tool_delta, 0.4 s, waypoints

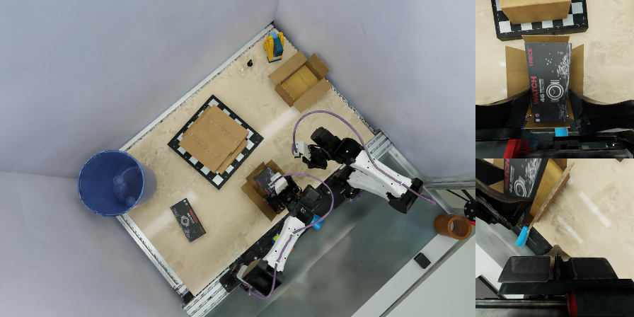R 296 1201 98, -48 85 -23, 8 30 95, 0. L 162 1229 1, -47 72 52, 74 0 67, 80. Camera 1353, 0 99 11, 100 0 0

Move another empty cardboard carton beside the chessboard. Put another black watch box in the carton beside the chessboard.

R500500500500500500500 L462502531498478502490
